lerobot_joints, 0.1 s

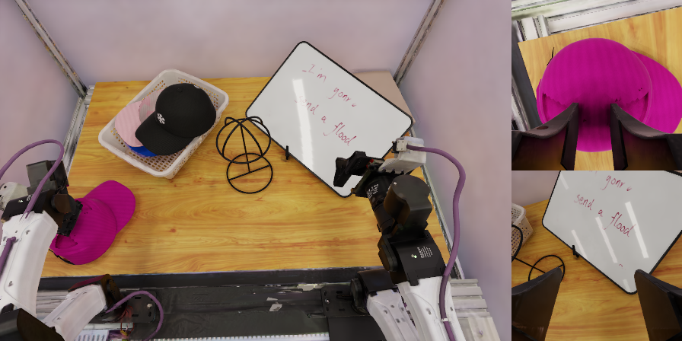R joints 6 29 32 -16 4 17, 262 -283 242, 98 3 -22, -3 -96 -27, 85. L joints 16 59 41 -46 -33 -56, 192 430 114, 19 62 -76, 98 -21 7, 28. Camera -84 -48 847, 49 0 -87, -3 -100 -1
{"right_j1.pos": 6.4, "right_j2.pos": 28.5, "right_j3.pos": 31.6, "right_j4.pos": -15.6, "right_j5.pos": 3.8, "right_j6.pos": 17.0, "right_grip.pos": 100, "left_j1.pos": 16.3, "left_j2.pos": 59.4, "left_j3.pos": 40.6, "left_j4.pos": -46.2, "left_j5.pos": -32.7, "left_j6.pos": -55.7, "left_grip.pos": 33}

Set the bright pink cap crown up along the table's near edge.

{"right_j1.pos": 6.4, "right_j2.pos": 28.5, "right_j3.pos": 31.6, "right_j4.pos": -15.6, "right_j5.pos": 3.8, "right_j6.pos": 17.0, "right_grip.pos": 100, "left_j1.pos": 17.2, "left_j2.pos": 59.2, "left_j3.pos": 38.7, "left_j4.pos": -45.7, "left_j5.pos": -35.9, "left_j6.pos": -56.0, "left_grip.pos": 0}
